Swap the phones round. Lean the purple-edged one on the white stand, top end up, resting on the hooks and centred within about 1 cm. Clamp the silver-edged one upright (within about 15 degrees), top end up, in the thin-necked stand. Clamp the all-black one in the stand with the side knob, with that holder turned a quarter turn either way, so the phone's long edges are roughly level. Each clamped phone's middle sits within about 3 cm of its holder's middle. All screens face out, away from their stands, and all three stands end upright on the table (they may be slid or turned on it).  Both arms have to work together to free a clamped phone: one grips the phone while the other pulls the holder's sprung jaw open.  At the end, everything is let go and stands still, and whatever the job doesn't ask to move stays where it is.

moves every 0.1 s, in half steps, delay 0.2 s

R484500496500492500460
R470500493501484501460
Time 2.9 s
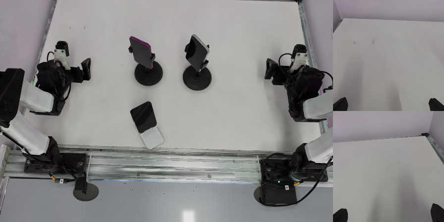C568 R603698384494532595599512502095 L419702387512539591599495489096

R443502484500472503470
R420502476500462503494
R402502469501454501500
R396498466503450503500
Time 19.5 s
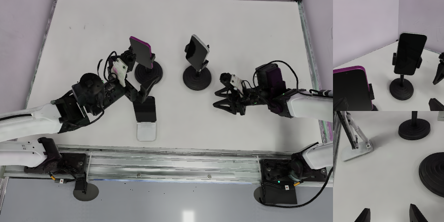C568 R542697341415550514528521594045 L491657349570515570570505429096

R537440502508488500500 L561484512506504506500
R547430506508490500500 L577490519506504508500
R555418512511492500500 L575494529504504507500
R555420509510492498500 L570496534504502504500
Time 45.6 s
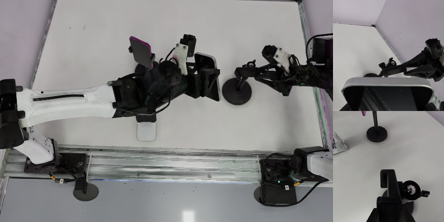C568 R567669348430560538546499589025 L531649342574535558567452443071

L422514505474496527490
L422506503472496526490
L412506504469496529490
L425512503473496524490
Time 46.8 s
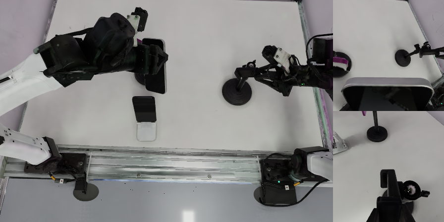C568 R568669348430560537546499589025 L495640347555568548583460461071

L419560483464502532490
L419568480462502530490
L420574476461502529490
L432568478464502526490
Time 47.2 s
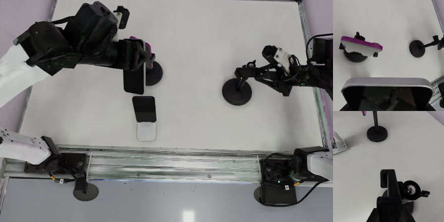C568 R568669348430560537546499589025 L482644348546579541588466468071

L432582478462500527490
L433596477458500529490
L439600477458500526490
L436614477455498529490
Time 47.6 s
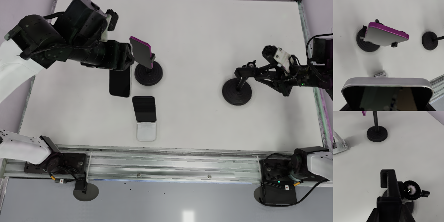C568 R568669348430560537546499589025 L472648348539586533591470472071

L442620477455496529490
L444620477454496528490
L446626478452494529490
L449632481452494529490
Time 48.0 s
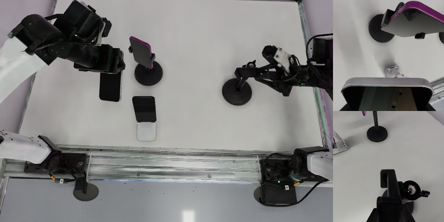C568 R568669348430560537546499589025 L464658349531592525594475478071

L449638478450494529490
L449638478451494528490
L452632481454492525490
L454630481457492525490
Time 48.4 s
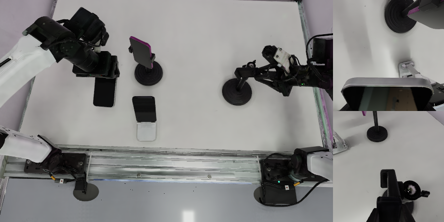C568 R568669348430560537546499589025 L457671350520597514597482485071

L464604476462494519490
L464604474464494520490
L461608471464492520490
L453620468461490523490
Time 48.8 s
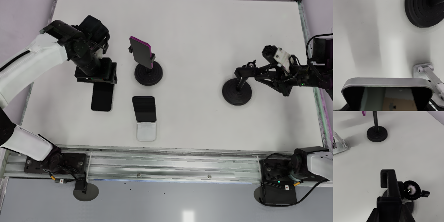C568 R568669348430560537547499589025 L453684351512599504599488490071

L450628463458490523490
L453618460462492522490
L457600458465494519490
L463582458468496516490
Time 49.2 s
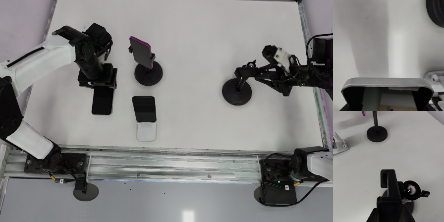C568 R568669348430560537547500588025 L450697352507600496600493494071

L464574454471496516490
L464568448471496516490
L464566445469496515490
L462560444468496516490
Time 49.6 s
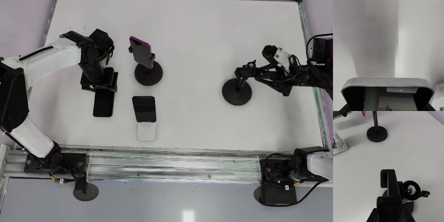C568 R568669348430560537547500588025 L449705353506600494600494496071

L464558445468496516490
L464552443468496516490
L464552440468498516490
L462552435468498516490
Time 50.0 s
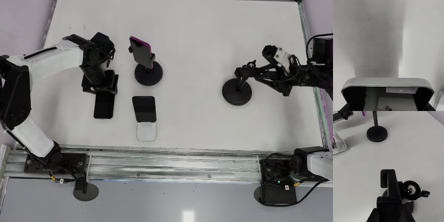C568 R568669348430560537547500588025 L448708353505600493600495496071

L462550435468498516490
L462546438468498516490
L465540441469496515490
L467536443471496516490
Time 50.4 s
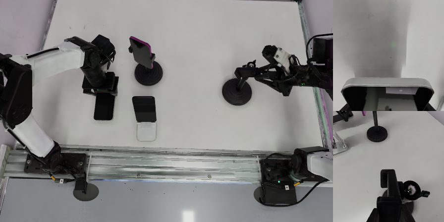C568 R568669348430560537547500588025 L448710352504600491600495496071

L465536441471496516490
L464536440471496516490
L465530444472496515490
L472516457478496512490
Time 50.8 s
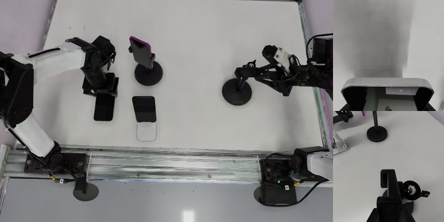C568 R568669348430560537547500588025 L447712351503599489600496496071

L483502472485498507490
L491496483492498503490
L496496490
L499498496
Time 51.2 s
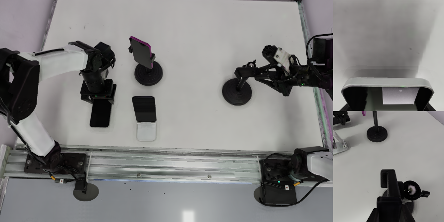C568 R568669348430560537547500588025 L444716346498598480600501497071

hold
hold
L503504506
L506506508504500499490
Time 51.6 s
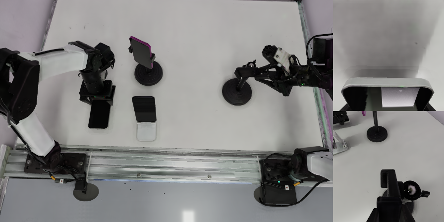C568 R568669348430560537547500588025 L443716345497598478600502497071

L506514508
L506520508
L506522508
L504524507
L506522508
L506520508
L506520508504500499490
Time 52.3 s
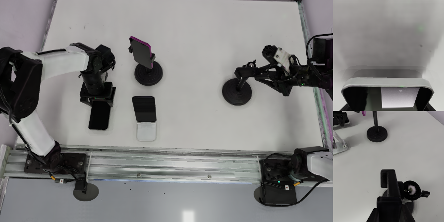C568 R568669348430560537547500588025 L443718344497597477600502497071

L506518508
L506514508
L506510508
L506508508
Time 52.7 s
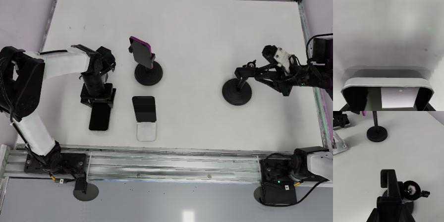C568 R568669348430560537547500588025 L443720344497597477600503497071

L506508508
L506508508
L506506508
L506504506
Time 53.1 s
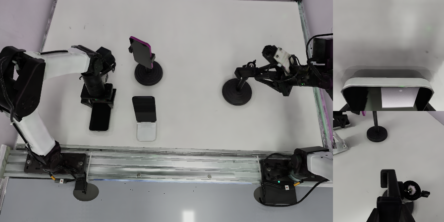C568 R568669348430560537547500588025 L443720344497597478600502497071

L503502503
hold
hold
hold
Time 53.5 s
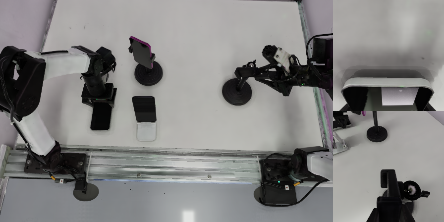C568 R568669348430560537547500588025 L443721345498598479600501498071

L501500499499500501525
L501500499499500501525
L499500499499500501520
hold
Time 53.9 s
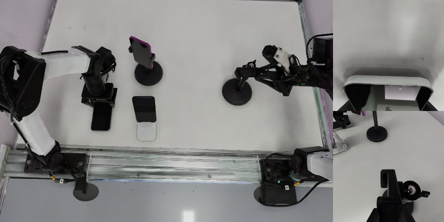C568 R568669348430560538547499588025 L443721345498598479600501498084

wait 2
L499498496496502501500
L496498493
L493490490494500503500
L491482489494498506500
L493460490500496508500
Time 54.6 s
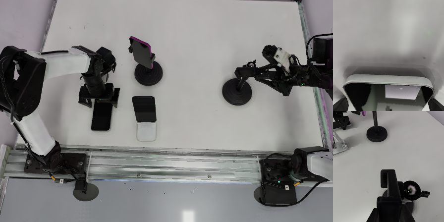C568 R568669348430560538547499588025 L443721344498598478600502498094

L496442493509492511500
L504412493524490512500
L513386490537490511500
L521368478548492511500
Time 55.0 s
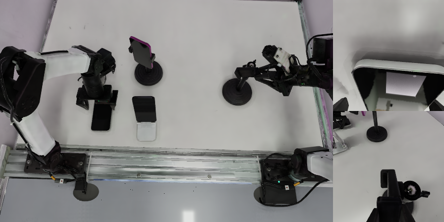C568 R568669348430560538547499588025 L441719341493597475600507500094

L521364464552490509500
L516386466548490508500
L508406474543488505500
L504422487538486504500
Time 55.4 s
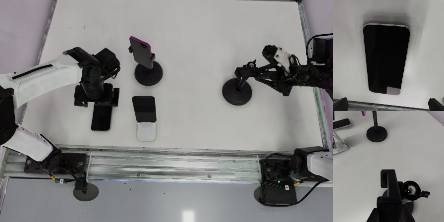C568 R568669348430560538547499588025 L446701337491600497600509501094

L506426494538486501500
L513424496540490497500
L521424495541492492500
L523426497542492491500
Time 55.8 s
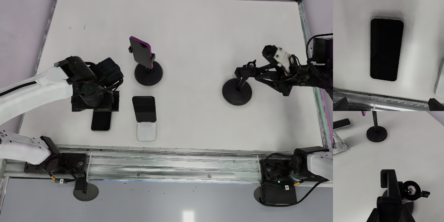C568 R568669348430560538547499588025 L448691332488599512599511505094

L524428498542492491500
L525434500541492489500
L528438502541494489500
L530440504541494487500
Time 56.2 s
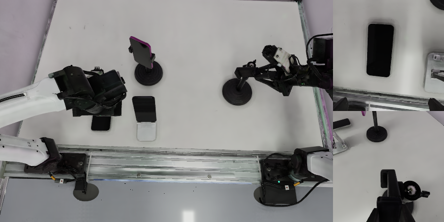C568 R568669348430560538547499588025 L453684328491596527600508505094

L533442504541494487500
L548442499549494487500
L564444495556496485500
L578452492561496489500
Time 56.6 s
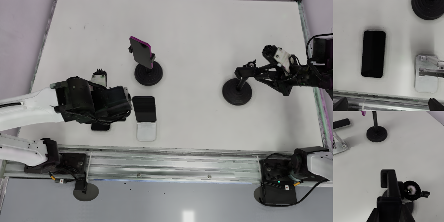C568 R568669348430560538547499588025 L458678325494591541600505504094

L583460492562496491500
L559464505549492489500
L562466505544496487500
L564466503539498485500
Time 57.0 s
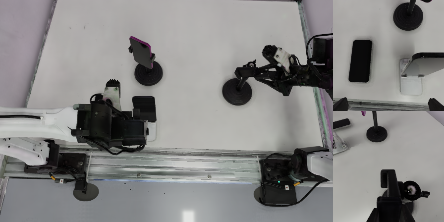C568 R568669348430560538547499588025 L470676320496580560600504501094

L571468499538502487500
L571482499534506488500
L560488508530504490500
L553488515525504488500
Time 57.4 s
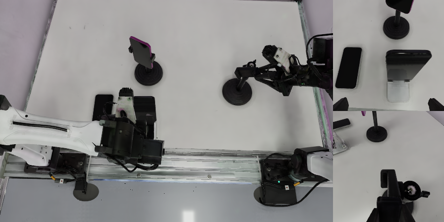C568 R568669348430560538547499588025 L479676318498570571600503501094

L545480513520502486500
L533482521517502486500
L523482525514500486500
L519486527513500487500
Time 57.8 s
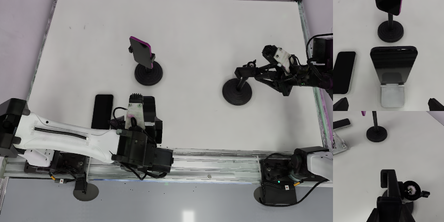C568 R568669348430560538547499588025 L483678318498565576600504499094

L513490530513500493500
L509492528511500497500
L503494528511502500500
L499496527511502500500
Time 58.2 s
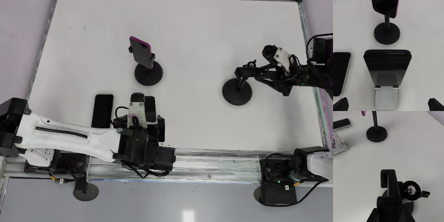C568 R568669348430560538547499588025 L485678319500564577600499500094

L496498527510500501500
L499492524511500500500
L503486520511502497500
L503486517510502498500
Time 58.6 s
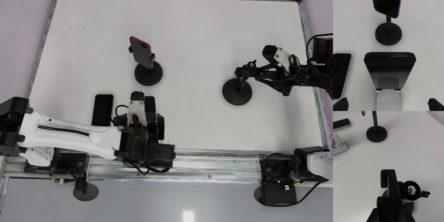C568 R568669348430560538547499588025 L485680321499564577600501501094

L503486517510502498500
L503484517510502498500
L503484517510502498500
L502486513508502497500
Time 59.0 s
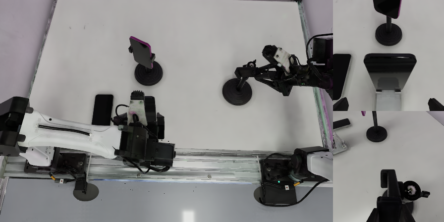C568 R568669348430560538547499588025 L485680322499563577600501501094

L500488508507502498500
L501490504
L501490501
L500492500
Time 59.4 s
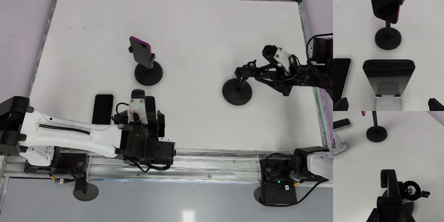C568 R568669348430560538547499588025 L485679324499560580600501500094

L500494500
L500496500
hold
hold
